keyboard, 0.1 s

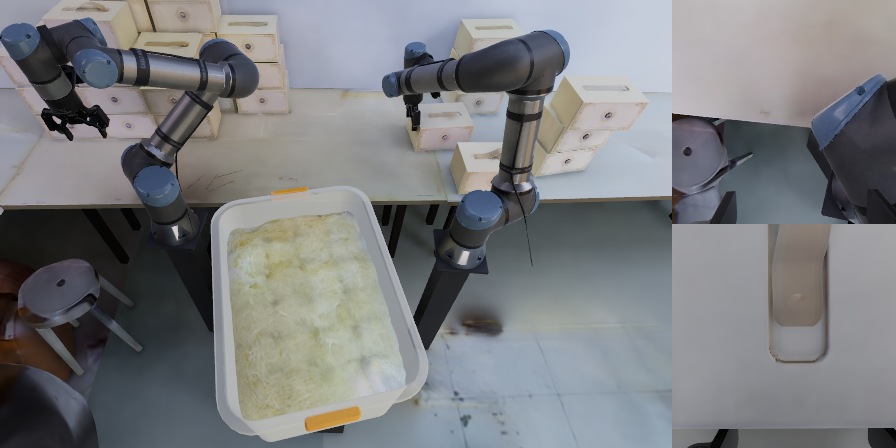R 328 974 1303, 13 99 1, 11 0 -99, 87. L -687 739 895, -2 99 13, 99 0 15, 88. Camera 1057, 2 78 63, 100 -2 0

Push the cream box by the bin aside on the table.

R> d6 w1 L> a3 f2 s5
